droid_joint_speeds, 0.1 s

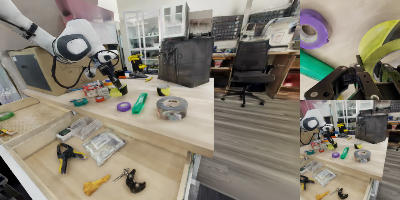R joints 2 32 -16 -103 5 154 16, 715 -178 70, 29 -17 -94, 53 85 1, 22. Camera 269 -600 281, 79 42 -44, 43 -90 -7

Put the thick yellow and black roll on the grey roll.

[0.01, 0.00, -0.01, -0.01, 0.00, 0.00, -0.01, 1.00]
